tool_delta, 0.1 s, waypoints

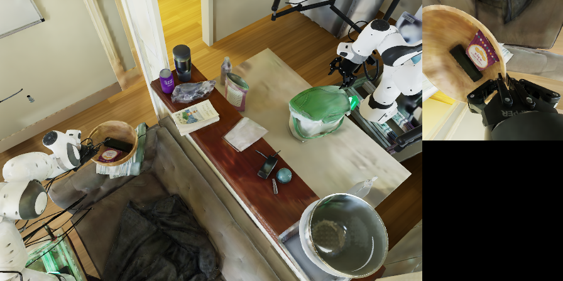R -651 1381 711, 10 96 25, -74 24 -63, 14. Camera 1498, 0 86 50, 100 0 0

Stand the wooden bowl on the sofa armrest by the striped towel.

R501503512500499500486
